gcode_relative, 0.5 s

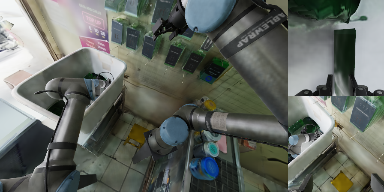R 370 -353 435, 48 3 -88, 2 -100 -2, 88. L 773 -151 -295, 48 -51 -71, 49 -51 70, 27. Camera -59 -40 663, 49 -36 -80, -37 -91 19

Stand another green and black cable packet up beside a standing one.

T2 G91 G1 X2.3 Y-3.0 Z0.9 A-1.8 B-1.5 C-0.1 S27.9
